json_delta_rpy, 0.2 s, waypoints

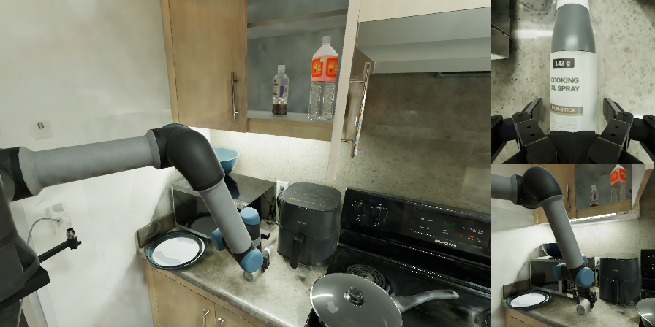R 707 -191 31, 20 1 -98, 0 -100 -1, 72. Camera -77 -604 788, 82 48 -30, 51 -86 0

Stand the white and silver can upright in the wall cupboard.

{"arm": {"position": {"x": 23.7, "y": -0.5, "z": 3.7}, "rotation": {"roll": -0.6, "pitch": 9.3, "yaw": -0.2}}}
